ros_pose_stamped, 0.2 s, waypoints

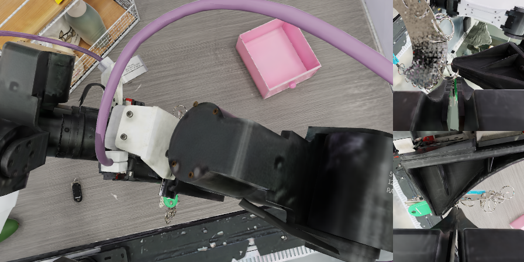R 175 20 355, 28 61 -74, 91 -42 0, 2. L 167 41 353, -23 -83 -51, -11 -50 86, 4. Camera 141 5 764, 18 -4 -98, -22 -98 0
right_pose: {position: {x: 0.1751, y: 0.0202, z: 0.3554}, orientation: {x: -0.786, y: -0.503, z: -0.304, w: 0.193}}
right_gripper: {position: 0.0022}
left_pose: {position: {x: 0.1670, y: 0.0410, z: 0.3532}, orientation: {x: 0.862, y: -0.105, z: -0.075, w: 0.490}}
left_gripper: {position: 0.0042}

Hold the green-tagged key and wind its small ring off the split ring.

right_pose: {position: {x: 0.1758, y: 0.0194, z: 0.3540}, orientation: {x: -0.760, y: -0.485, z: -0.364, w: 0.234}}
right_gripper: {position: 0.0000}
left_pose: {position: {x: 0.1673, y: 0.0408, z: 0.3538}, orientation: {x: 0.860, y: -0.104, z: -0.076, w: 0.493}}
left_gripper: {position: 0.0000}
